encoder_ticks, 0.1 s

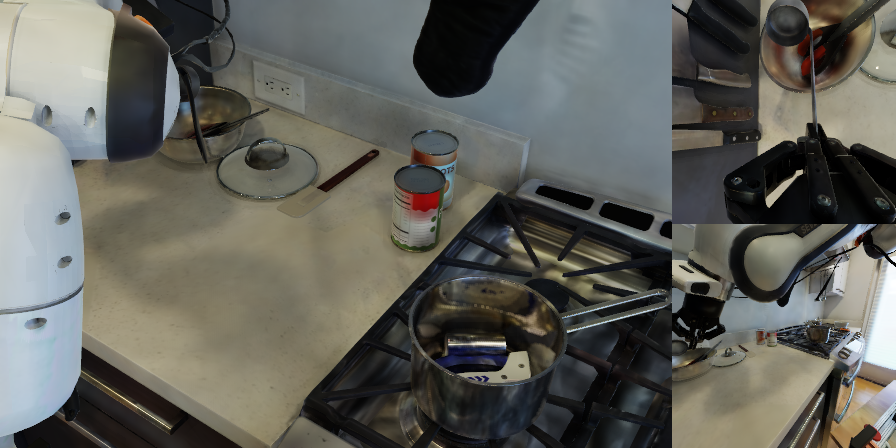R joints 41 21 24 -103 -28 153 -112, 353 682 167, 30 44 -85, 29 -89 -35, 3. Camera 27 -409 767, 44 66 -61, 83 -55 0
2517,2292,2319,879,1731,3794,774,3

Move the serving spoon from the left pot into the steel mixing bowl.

2528,2301,2317,893,1719,3791,785,0
